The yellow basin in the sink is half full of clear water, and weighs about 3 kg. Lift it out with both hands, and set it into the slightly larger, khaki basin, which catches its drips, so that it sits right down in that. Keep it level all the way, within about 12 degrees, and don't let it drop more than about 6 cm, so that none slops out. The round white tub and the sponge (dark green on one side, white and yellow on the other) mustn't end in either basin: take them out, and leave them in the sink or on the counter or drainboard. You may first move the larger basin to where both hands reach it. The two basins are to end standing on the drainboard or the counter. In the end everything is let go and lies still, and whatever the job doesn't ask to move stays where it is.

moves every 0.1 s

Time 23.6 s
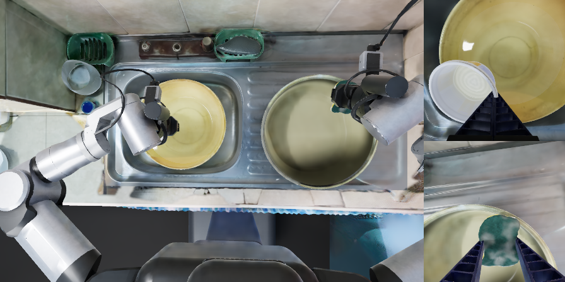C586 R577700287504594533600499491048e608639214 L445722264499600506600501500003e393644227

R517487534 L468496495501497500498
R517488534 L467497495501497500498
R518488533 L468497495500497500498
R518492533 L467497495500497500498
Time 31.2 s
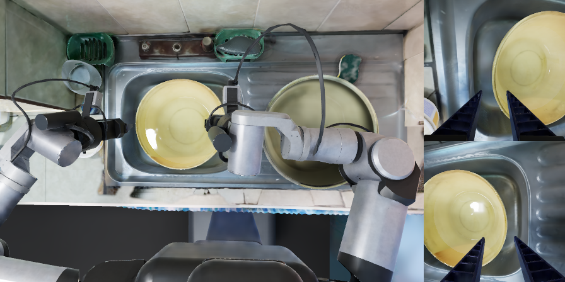C586 R493713269482594528598519499048e569648242 L417722268526594524596473501041e375629199

R499516496 L503501502
R500514496499500501500 L502501500
R500515497 L501501501500501499500
R501516496 L502501501
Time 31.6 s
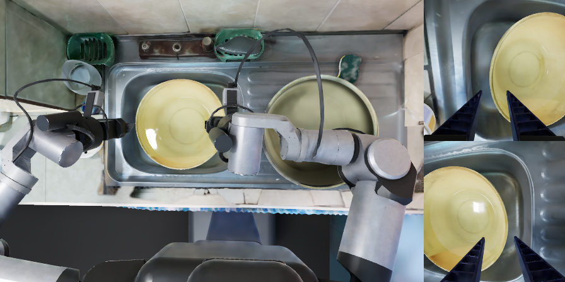C586 R493717268481594528598520499048e569651241 L418723268527593525596473499041e375629199

R501512497
R501511497 L501501501
R500510496498499500500 L501501501501500499500
R500510496
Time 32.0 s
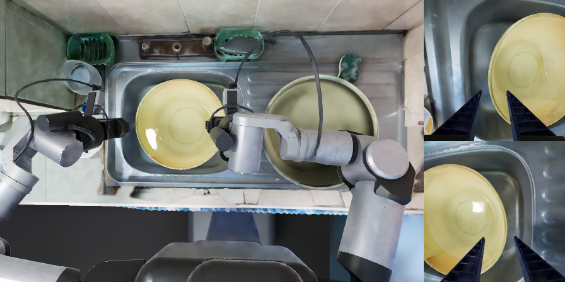C586 R493721269481594527598520499048e569652240 L418723268528593525596471499041e375629199

R500510497 L500500500
R500510497 L501500501
R500508497
R500506496
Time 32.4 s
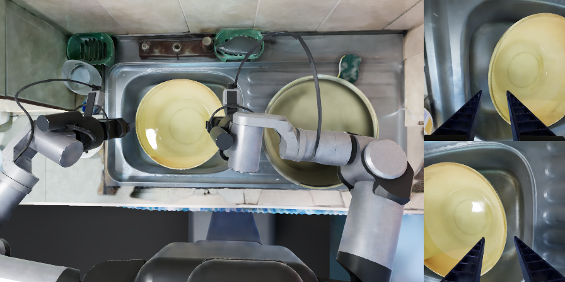C586 R493722269481594527598520499048e569653240 L418723268528593525596471499041e375630199

R500504496
R500504496
R500504497
R500504497
R500502498
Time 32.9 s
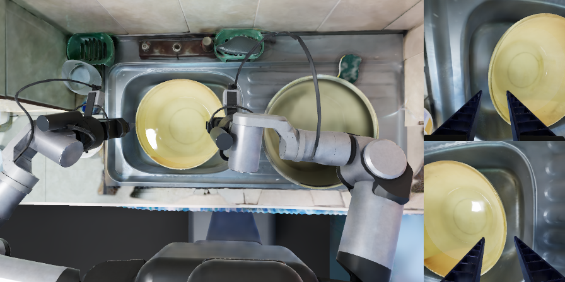C586 R493723268481594526598520499048e569654240 L418723268528593525596471499041e375630199

R500501498
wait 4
R500512500 L502511501
R500523501 L505522502
R500530501500500500491 L505529500
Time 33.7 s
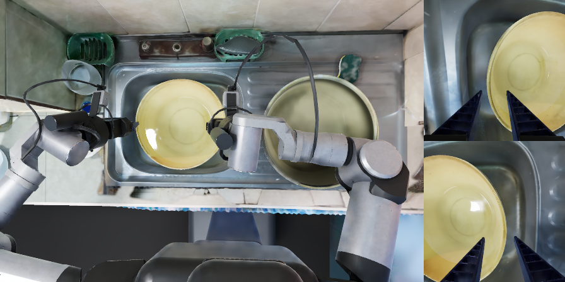C586 R492729268480594526598520500046e569657239 L420728270528592526596471498041e375634200

R499529501500500500491 L503530499
R499528500500500500487 L502530498499499500490
R498527501500501500491 L502529498499499500490
R499516501500501500464 L500518498500500500463
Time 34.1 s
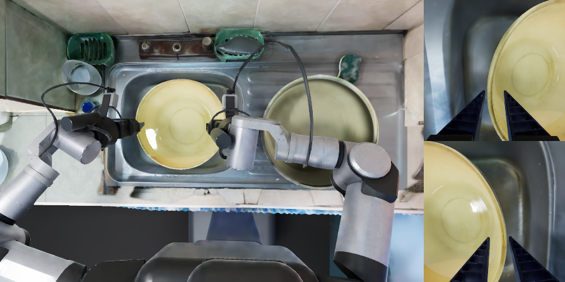C586 R492739268480594527598521499032e567662237 L422738270528592526596471499032e376641202

R500505501500500500468 L498507498500500500468
R501500502500500500482 L497502499500499500482
R501500502500500500495 L498501499
R501500502500500500495 L498501499
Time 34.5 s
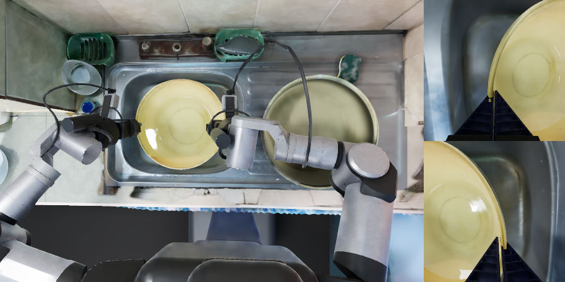C586 R491741268480595526598521500006e567662237 L422740269529592526596471499004e377642202

R501500502500501500495 L498501499
R501494502 L498495499
R501488502 L498489499
R501477503 L499478500
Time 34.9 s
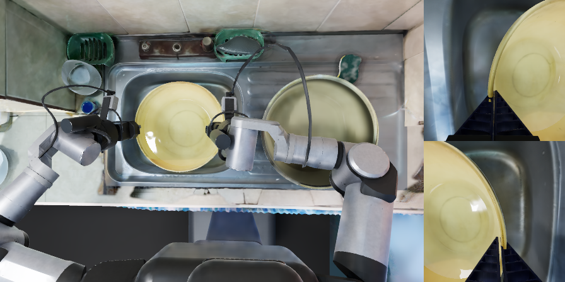C586 R491740265480595524598521499006e567662237 L421739267528593524596471500004e376641202

R502467509e503491504 L500468506
R502462513504501500495e503489504 L500462510
R502462512503501500495 L500462509
R503475510 L501476507
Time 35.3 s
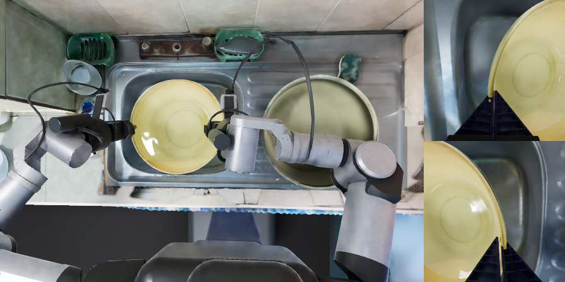C586 R491729265480595523598521499005e568659238 L421729267528593524596471500004e375633200

R503487511503501500495 L501487509
R503494509 L501493507
R503494509 L501493507
R503494509 L501494507
R503494509 L501494507
R502494509 L500493507
R502494509 L500493507
R502495508 L500493507
R503483508 L501481506
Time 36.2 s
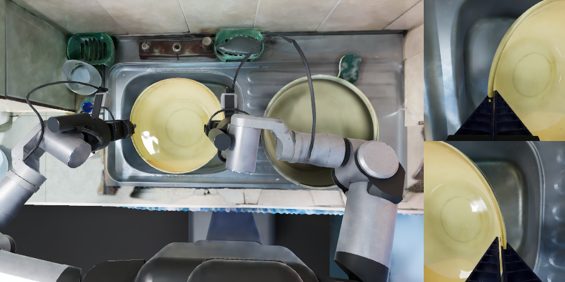C586 R491727266480595524598521500005e568658238 L421727267528593524596471500004e375632200

R505470508 L503469506
R512456509 L511454507
R519449508 L517448507
R526446506 L525444506
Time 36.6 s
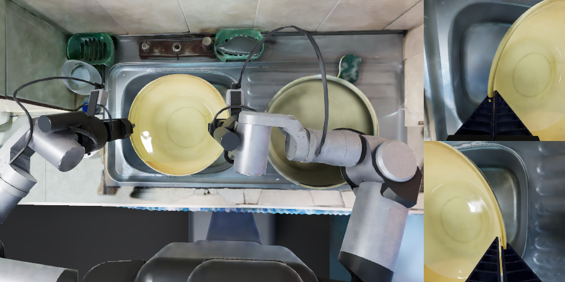C586 R496711265480595524598521499005e573650240 L426711267528593524596471501003e375625199

R530446506 L529444505
R532445505 L531444504503502501497
R532445505 L531444504503502501497
R533450505 L532449504503501500497
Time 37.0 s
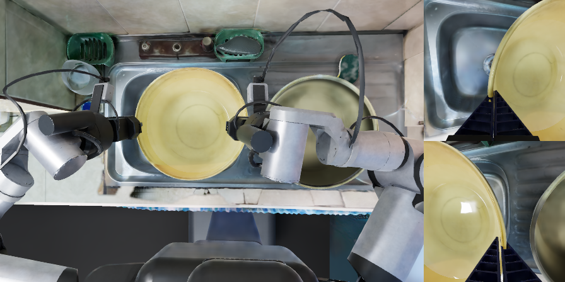C586 R508691265480595524598521499005e583639238 L439692266528593523596471501004e377622203

R533455505 L532453503503501500497
R534465504e528468484 L533463502
R534473504e529469480 L533471503503501500497e513510527
R534483503 L533481502e514512528
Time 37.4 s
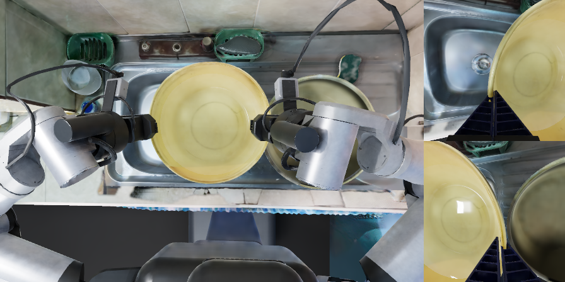C586 R521680264480595524598521500005e594629231 L452680266528593524596471501004e382624213

R534488502 L533486501
R534493501 L533490500
R534496500 L533494499
R534497501 L533495500
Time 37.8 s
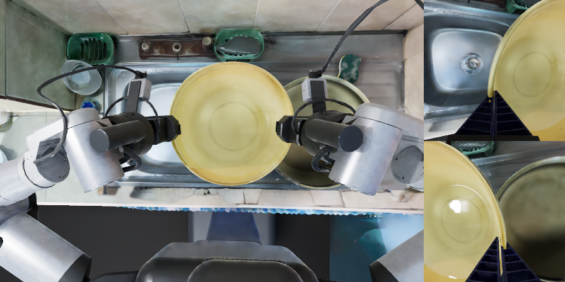C586 R533679264480595525598521500005e602626223 L463679265528593524596471501004e388628222

R535497501 L534494500
R534497501e520487470 L533494500
R534497500 L533494500
R534497501 L533494500
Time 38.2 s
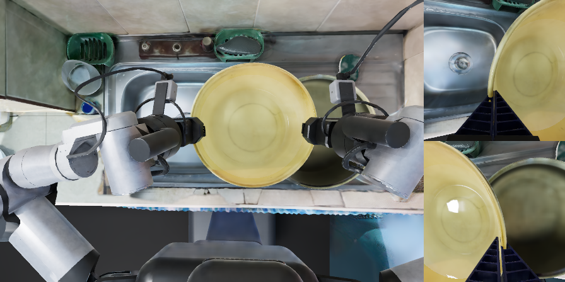C586 R548679262480595525598521500005e611622210 L478679264528593524596471500004e399629233

R534497501 L533494500
R535496502 L533494501
R535496501 L534494500
R535496501 L534494500
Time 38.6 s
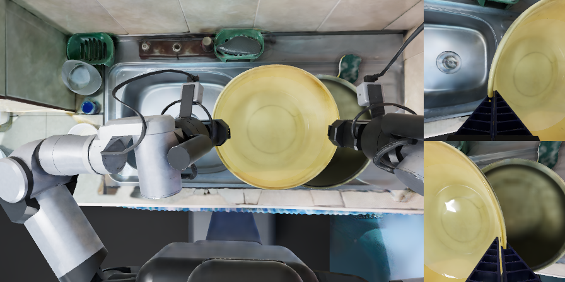C586 R560679261480595525598521500005e615616199 L490679263528593524596472500004e409630240

R535496502 L533494501
R535496502 L533494501
R535496502 L534494500
R535496502 L534494500
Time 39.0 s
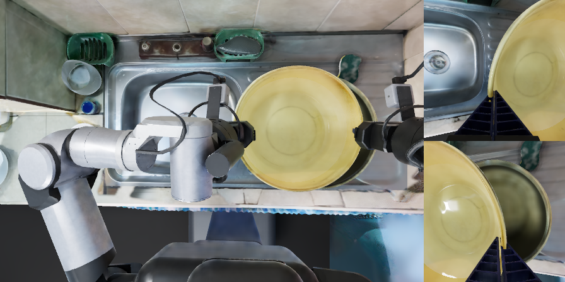C586 R575679260480595524598521500005e615607188 L505679261528593524596472500004e423629245

R535497502 L533494500e530488506
R535499502 L533496500e529488504
R535501502 L534498500
R533507502 L531505501
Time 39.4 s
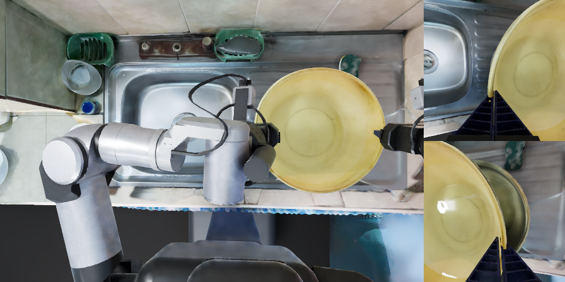C586 R587680259479595524598521500005e614602183 L517681261527593524596472500004e434627247

R529513502 L528511501
R520521503 L519519501
R513526503 L511524501
R507526504 L505525501
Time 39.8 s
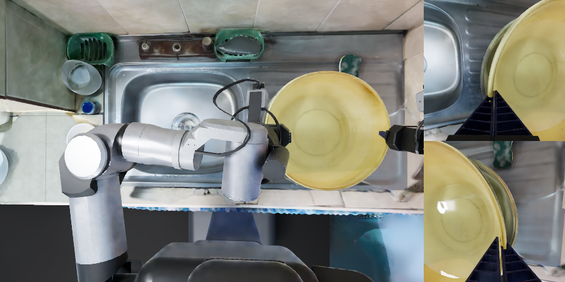C586 R594690259479595525598521499005e614603183 L524690261528593525596472499004e440632247

R505522503 L504521500
R504517504 L503516500
R503508504 L502507501
R503506504 L501505501
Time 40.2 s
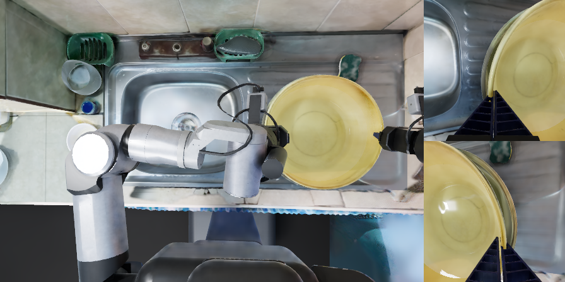C586 R594697258479595525598521499005e615605184 L524697260527593525596472500004e440636247

R503506505 L502506502
R503507504 L502506501
R503505504 L502504501
R503504505 L501502502
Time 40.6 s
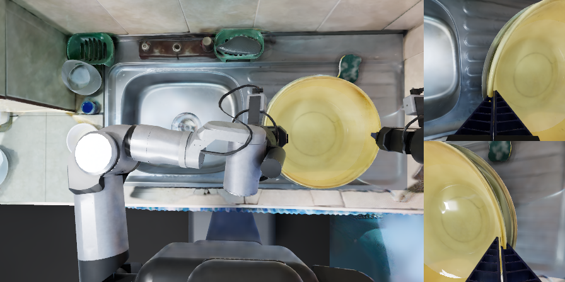C586 R594700258479595525598521499005e615607185 L524700260527593525596472499004e440638247

R503503505 L501502501
R503503505 L502502501
R503503505 L502502501
R503502504 L502501502
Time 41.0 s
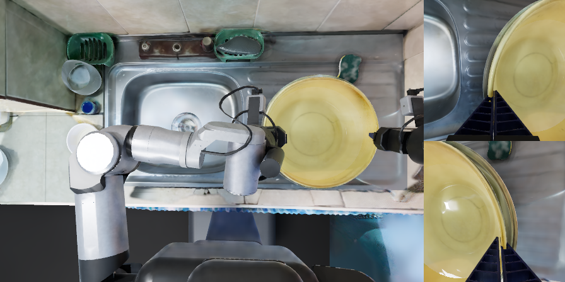C586 R594703258479595524598521499005e616608186 L524703260527593525596472500004e440639247

R503500505 L502498502e500505499
R503498505 L502496502e500504500
R503496505 L502495502
R504496505 L502495502
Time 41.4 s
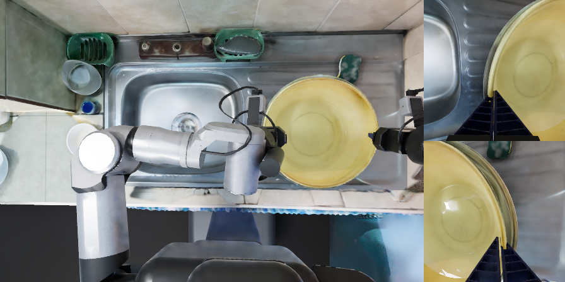C586 R594704258479595524598521499005e616608186 L524704260527593525596472499004e440640247

R504496505 L502495502
R504496505 L502495502
R503497505 L502496501
R503497504 L502497501
R503498503 L501498500
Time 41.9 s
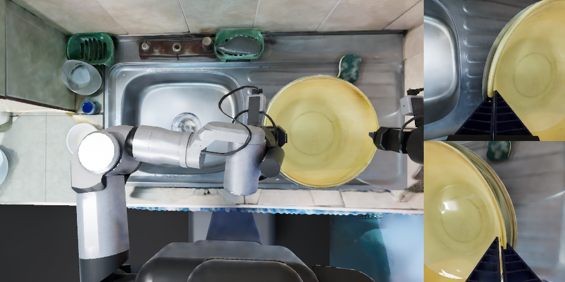C586 R594703259479595525598521499005e616608186 L524703261528593525596472500004e440640247

R502498503
R502498503
R503500503 L502501500
R504502503 L503503500
R505504502 L503505499
R504506501 L502506498
R503506500 L502507498
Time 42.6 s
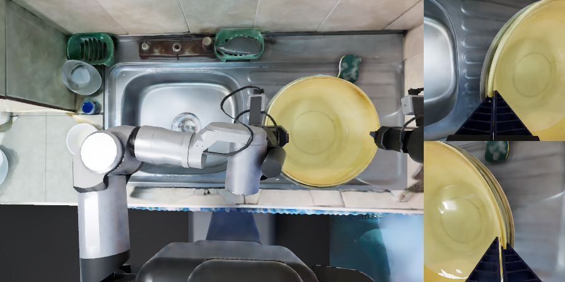C586 R595704259480594526598521499005e616608186 L526704261528592526596471499004e441641247

R503506501 L502507499
R503507501 L501508499
R502506500 L500507498
R501506500 L500507498
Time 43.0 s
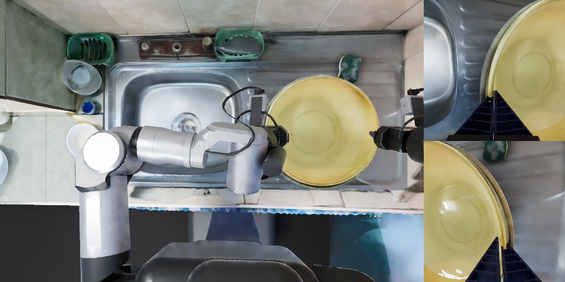C586 R596706259480594526598521499005e616609186 L526706261528592526596471499004e441642247

R501506500 L500508498
R501507500 L500509498
R500500500 L500500500
R500500500 L500500500500500500497
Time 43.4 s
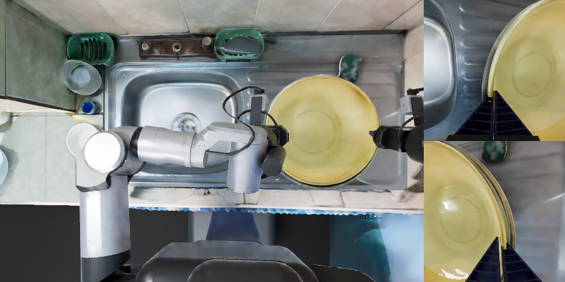C586 R596707260480594526598521499005e616610187 L526707261528592526596471499004e441642247

hold
hold
R500500500500500500514 L500500499500500500514
R500499500500500500505 L499500499500500500507
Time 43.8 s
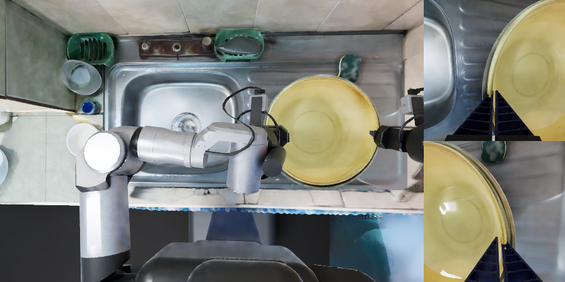C586 R596707260480594526598521499007e616610187 L527706261529592526596471499006e441642247

R499498498500500500507 L498499499500500500509
R500497496 L496499498
R499492495499499501505 L495495496499500501505
R499490493 L494492494
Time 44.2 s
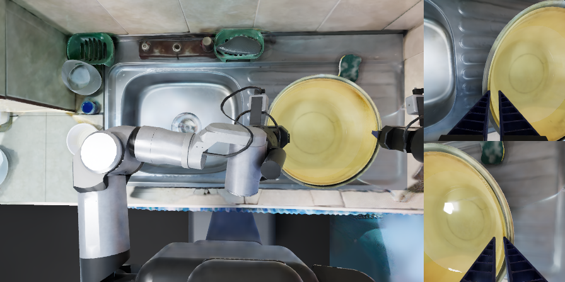C586 R598703260481594527598520499015e615607185 L526703261530592527595470499016e440640247

R501481492499499501506 L491484493499500501506
R501474489 L489477491499500501505
R502467488500499500507 L488470489500500501507
R502465486499499501505 L486467488
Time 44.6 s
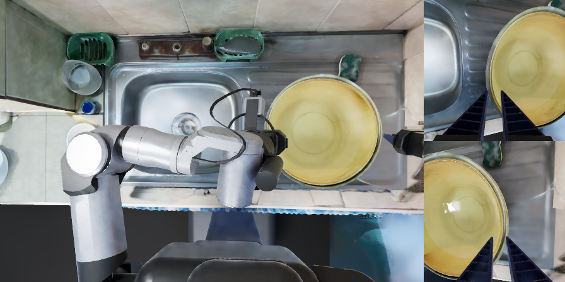C586 R601691256481594528598520499023e613600181 L522691257529592527595470499023e438635247

R500480490 L491481492
R498496496 L496497498
R495503497 L497505498
R495503497 L497506498
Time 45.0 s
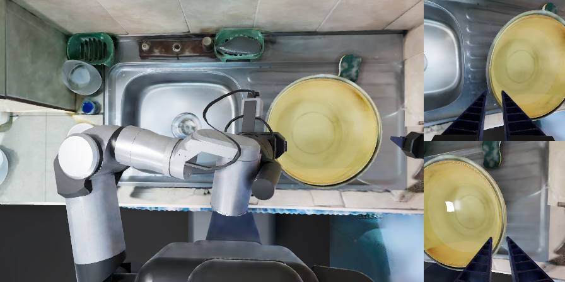C586 R602687255481594527598520499024e612597178 L521687257530591527595469498025e437632247

R494503497 L497506498
R495502497 L497506498
R497502498 L498505498
R498501499 L499503499
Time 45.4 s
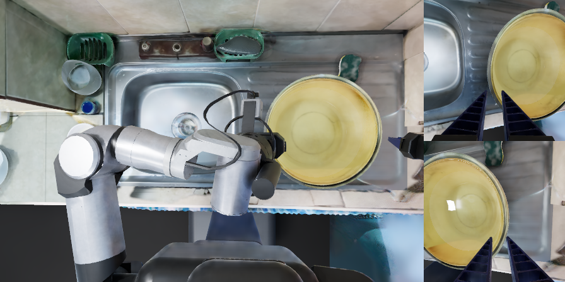C586 R600688255480594527598521499024e612597179 L521688256529592527595470498025e437632247

hold
hold
hold
hold
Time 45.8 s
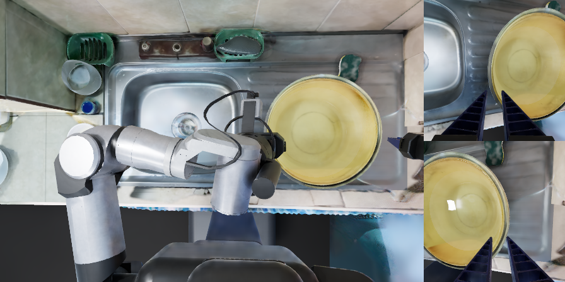C586 R600688255480594526598521499024e612598179 L521688256529592527596471499025e437632247

hold
hold
hold
hold
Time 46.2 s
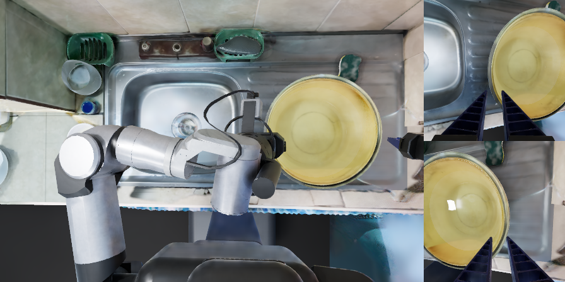C586 R600688255480594526598521499024e612598179 L521688256529592527596471499025e437632247

hold
hold
hold
hold
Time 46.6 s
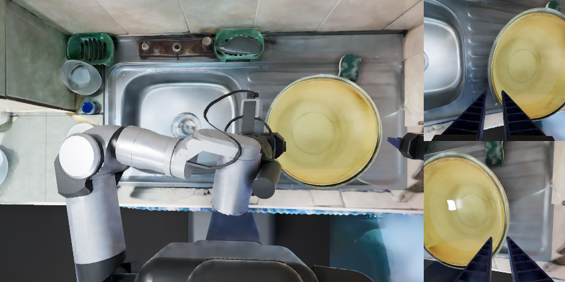C586 R600688255480594526598521499024e612598179 L521688256529592527596471499025e437632247

done
